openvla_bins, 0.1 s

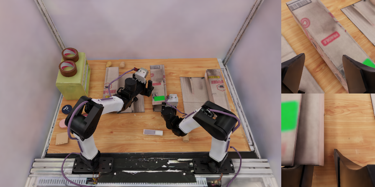R 164 85 1050, 2 -57 82, 100 -1 -3, 34. L 42 -51 1001, 59 -49 64, 80 42 -43, 67. Camera 951, -2 -55 -83

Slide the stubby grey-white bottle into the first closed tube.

128 128 128 128 128 128 97 120 132 129 122 112 108 196
